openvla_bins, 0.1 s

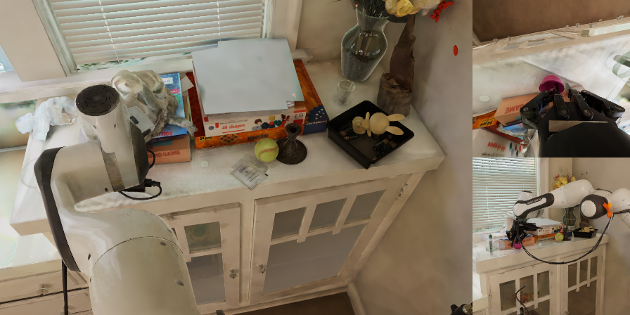R -286 31 901, -17 37 92, -99 -7 -15, 23. Camera 757, 0 -63 -78

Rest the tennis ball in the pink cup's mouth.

129 126 124 128 128 128 67
